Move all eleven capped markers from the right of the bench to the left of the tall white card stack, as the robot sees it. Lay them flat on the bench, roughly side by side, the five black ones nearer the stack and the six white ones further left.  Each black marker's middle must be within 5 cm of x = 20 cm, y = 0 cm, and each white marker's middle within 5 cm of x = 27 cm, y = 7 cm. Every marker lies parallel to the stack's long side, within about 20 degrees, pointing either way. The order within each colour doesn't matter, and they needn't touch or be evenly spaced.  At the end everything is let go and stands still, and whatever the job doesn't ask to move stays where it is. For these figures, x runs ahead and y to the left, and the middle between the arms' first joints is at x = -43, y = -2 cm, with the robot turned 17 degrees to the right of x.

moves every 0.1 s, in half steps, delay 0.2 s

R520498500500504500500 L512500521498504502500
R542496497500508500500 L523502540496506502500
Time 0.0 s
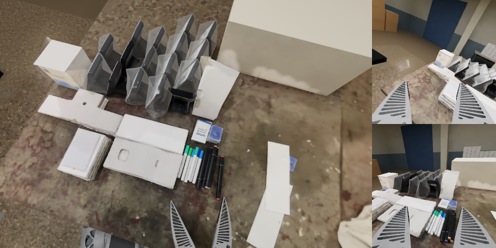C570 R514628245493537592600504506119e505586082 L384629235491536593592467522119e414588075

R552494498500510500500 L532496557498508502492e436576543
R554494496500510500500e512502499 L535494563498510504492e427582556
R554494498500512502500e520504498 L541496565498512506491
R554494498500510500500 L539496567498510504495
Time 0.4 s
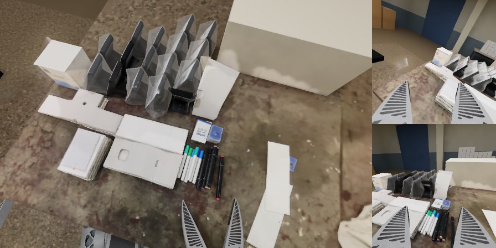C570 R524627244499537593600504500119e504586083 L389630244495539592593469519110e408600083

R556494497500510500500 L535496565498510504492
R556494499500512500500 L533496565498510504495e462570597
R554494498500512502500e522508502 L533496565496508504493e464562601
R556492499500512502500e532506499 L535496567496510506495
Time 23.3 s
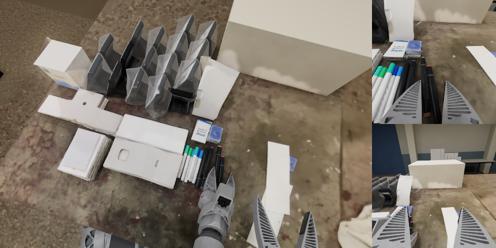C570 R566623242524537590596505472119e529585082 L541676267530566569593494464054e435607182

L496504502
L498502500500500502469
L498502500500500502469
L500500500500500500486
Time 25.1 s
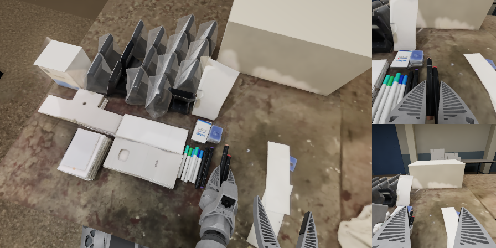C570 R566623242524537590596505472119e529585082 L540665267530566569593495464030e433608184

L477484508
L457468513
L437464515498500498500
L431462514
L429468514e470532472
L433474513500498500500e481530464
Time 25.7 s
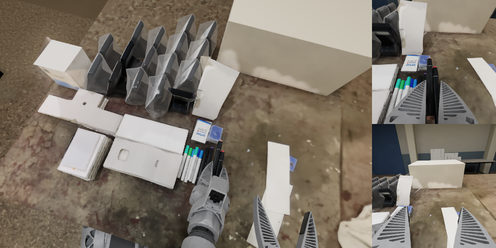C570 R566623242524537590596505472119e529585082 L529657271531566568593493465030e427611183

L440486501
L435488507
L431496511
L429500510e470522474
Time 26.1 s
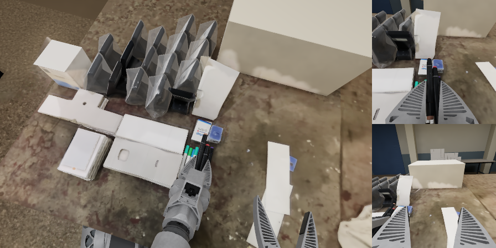C570 R566623242524537590596505472119e529585082 L516652274531566569594493465030e421616179

L429504508e472522472
L433508505498500498500
L431508509
L431506509
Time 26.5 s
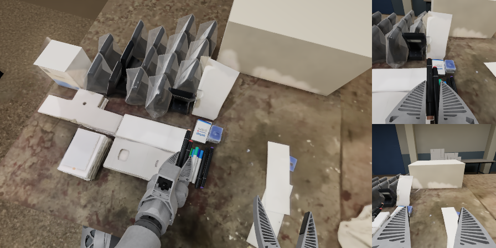C570 R566623242524537590596505472119e529585082 L502651277530566569594492466030e414620175

L431506509
L431506509
L431506509e465508485
L431504509e463506487
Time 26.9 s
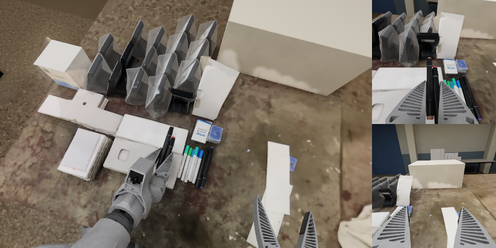C570 R566623242524537590596505472119e529585082 L487651279531566569594492466030e405622174

L431506507
L431506509498498500500
L431506509
L433504507
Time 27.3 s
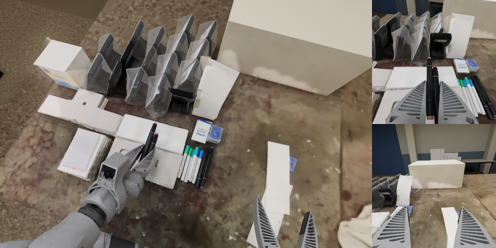C570 R566623242524537590596505472119e529585082 L473651282530566569594492467030e397622172

L429504510
L427502514
L429502512
L429500512
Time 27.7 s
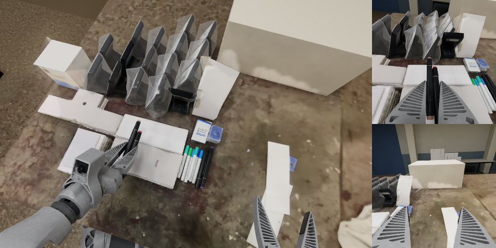C570 R566623242524537590596505472119e529585082 L459652284530566568594491467030e386621171

L429502510e420474498
L427502510e414468495
L414502517
L423502510500498500500
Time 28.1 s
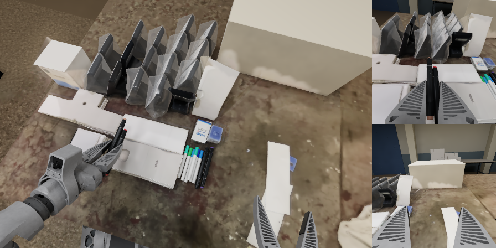C570 R566623242524537590596505472119e529585082 L446652286531567568594491467029e373617170

L427502504
L430506500e420452477
L430506498e416442475
L414506501
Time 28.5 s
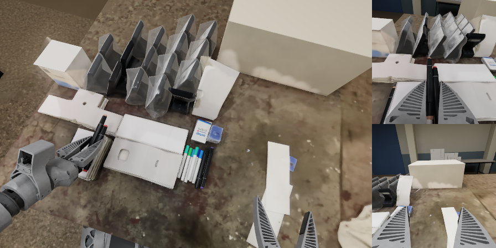C570 R566623242524537590596505472119e529585082 L432652287532566568594489467029e360611167

L420506498500498500500
L426510494
L424512494e446444468
L424512494e448442470
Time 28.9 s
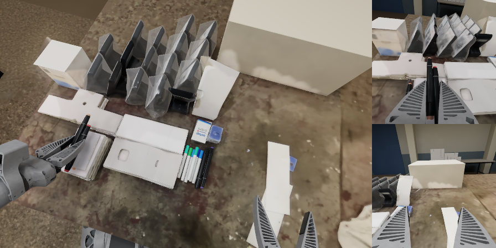C570 R566623242524537590596505472119e529585082 L417651287531566569594489467029e347601162

L418510495
L422510496498498500500
L426520494
L430530494
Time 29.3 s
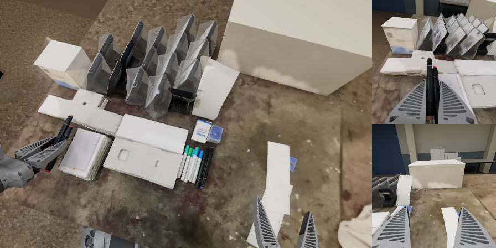C570 R566623242524537590596505472119e529585082 L402652287531566568594489468029e339592156

L452552494
L472566496
L488544495
L494536498
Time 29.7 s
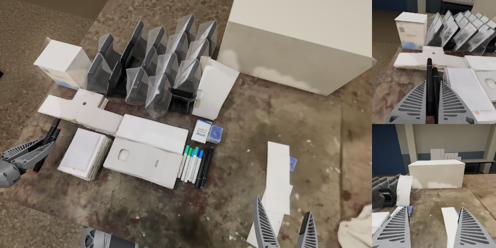C570 R566623242524537590596505472119e529585082 L393661286531566568594489468029e337589152

L498540500
L498542498
L498528500
L500524500
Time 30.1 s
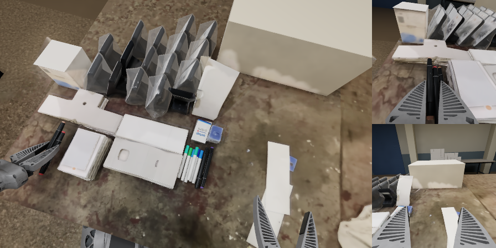C570 R566623242524537590596505472119e529585082 L392669286531566568594489468029e338590152

L502522500
L500520500
L500514502
L500512500
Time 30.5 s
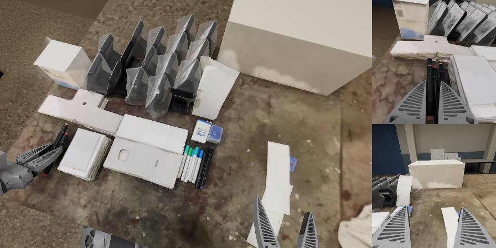C570 R566623242524537590596505472119e529585082 L392672286531566568594489468029e338591152

L502512500
L502512502
L500512500
L500506502
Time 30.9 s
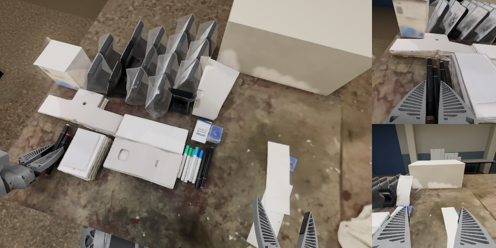C570 R566623242524537590596505472119e529585082 L392675286531567568594489468029e339592152

L500504502502500500514
L502502500500500500506
hold
hold
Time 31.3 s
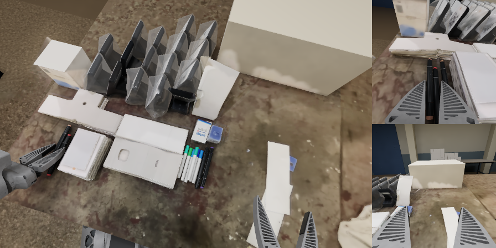C570 R566623242524537590596505472119e529585082 L392675286530566569594489469037e339592152

hold
hold
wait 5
L498474500
L498448500
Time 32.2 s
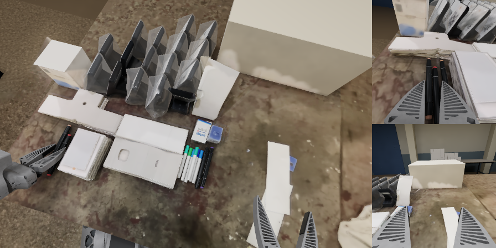C570 R566623242524537590596505472119e529585082 L392676286531566568594489468035e339592152

L502416502
L506398498
L528416502
L550446502
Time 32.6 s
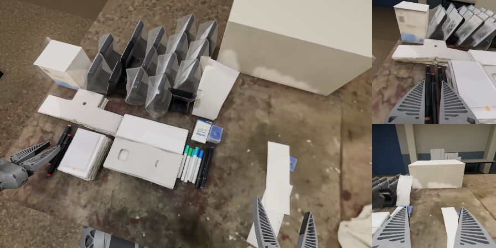C570 R566623242524537590596505472119e529585082 L393659286531567568594488469035e338591153

L568468505e524536522
L572482508e528540526
L576488506
L572488508
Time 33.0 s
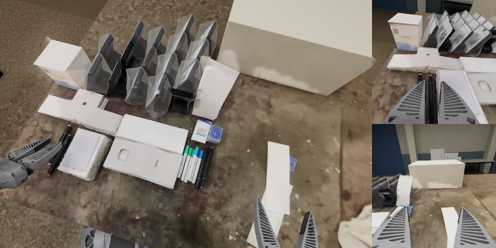C570 R566623242524537590596505472119e529585082 L406654286530567568594489469035e342595157

L572488508502498498500
L572488506
L574488506e521514536
L574488506e519506540
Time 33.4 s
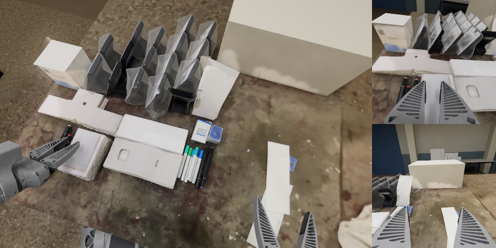C570 R566623242524537590596505472119e529585082 L418654287529567568595489470035e347601163

L561484513
L567486509
L572488504
L570492500
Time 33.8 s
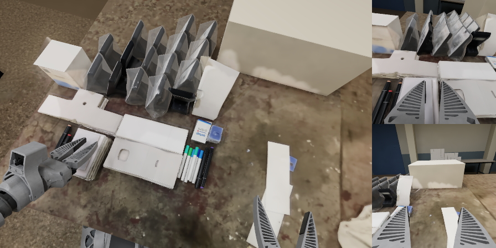C570 R566623242524537590596505472119e529585082 L434653287530567568595489470035e355606170

L570494498
L569494495e540516527
L567494495502498500500e542516525
L566492497
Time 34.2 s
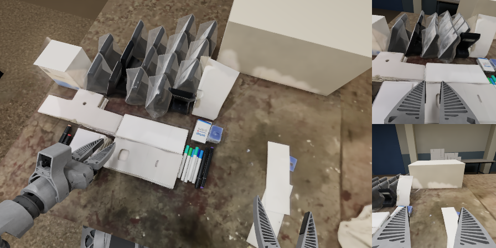C570 R566623242524537590596505472119e529585082 L447653285530567568594489469035e363610175

L569492495
L567492493
L567492493
L567494495
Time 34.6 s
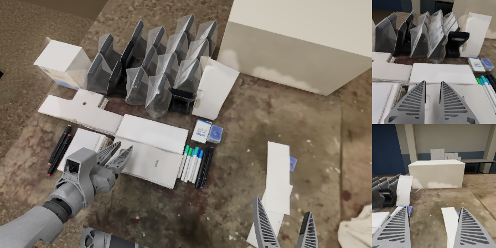C570 R566623242524537590596505472119e529585082 L461653283529567569595490469035e373613179

L567494495e581528496
L569494491e591532485
L576502480
L576502480
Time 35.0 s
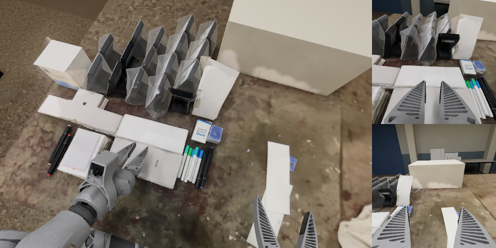C570 R566623242524537590596505472119e529585082 L474651282528566570595491470035e386617180

L569502486
L569502486
L569504486
L569504486e571502486
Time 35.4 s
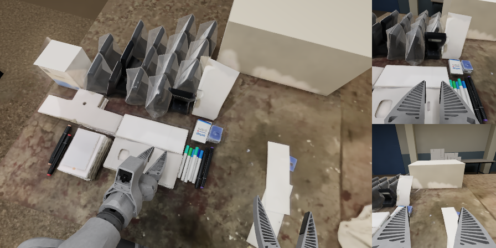C570 R566623242524537590596505472119e529585082 L490652278529566569595490469035e402620178

L565508485e568502479
L574514474
L566522475498500500500
L560526479
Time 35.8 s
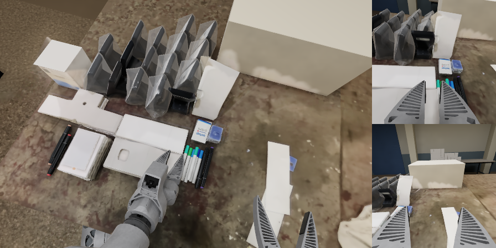C570 R566623242524537590596505472119e529585082 L502653275529566569595490470035e412620176

L554530480e546500472
L550532480500496498500e547502464
L538524475
L528522482
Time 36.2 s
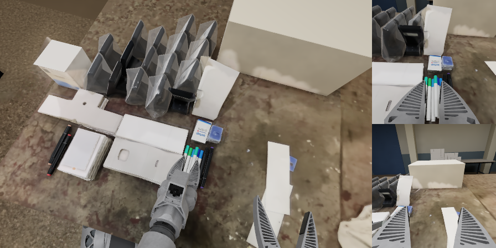C570 R566623242524537590596505472119e529585082 L514659271528566570595491470035e420619173

L527524486
L529524484e526498480
L521516490e524498480
L521514486
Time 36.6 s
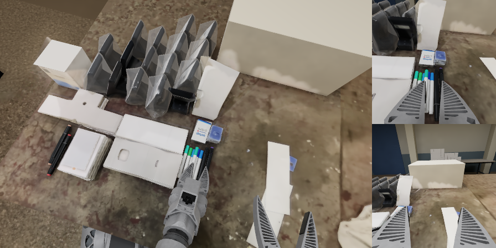C570 R566623242524537590596505472119e529585082 L520663268528566570595491471035e424619170

L515512491
L513512493
L510510495500498500500
L508508497
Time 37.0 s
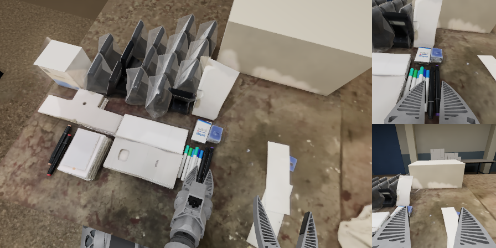C570 R566623242524537590596505472119e529585082 L523665266528566569595490471035e426619169

L508506497
L506506496
L506506496
L502506498e509500489
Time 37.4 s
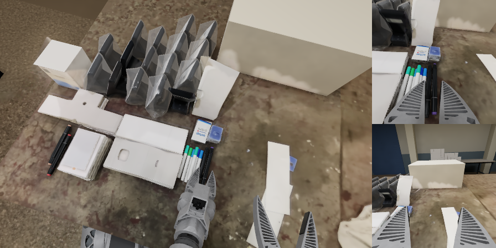C570 R566623242524537590596505472119e529585082 L525667265528566569595490471035e428618168

Le509500489
L500504496
L498504498
hold
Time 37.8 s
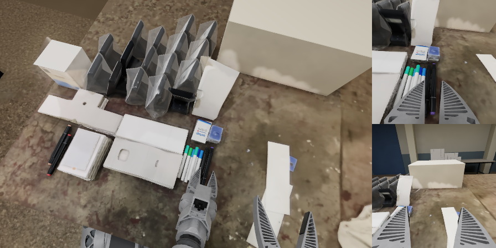C570 R566623242524537590596505472119e529585082 L525667265528566570595490471035e429618167

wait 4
L500508502500500500507
L500516502500500500507
L500522504
L500524506
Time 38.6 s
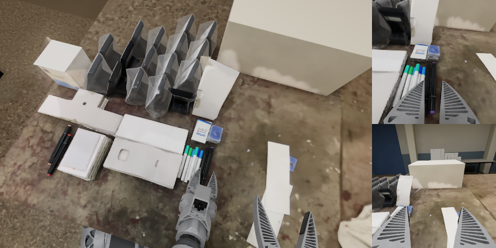C570 R566623242524537590596505472119e529585082 L525668265528566569595490471040e428618167

L499520510
L501516514
L503510518
L504506520
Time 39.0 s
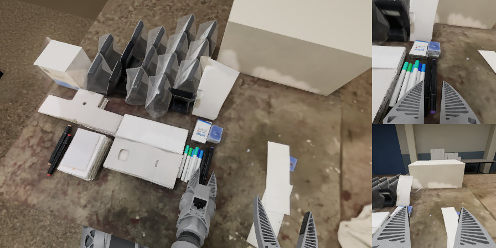C570 R566623242524537590596505472119e529585082 L526673266528567569595490471041e428618168

L504504520
L504502522
L508502521
L515502519
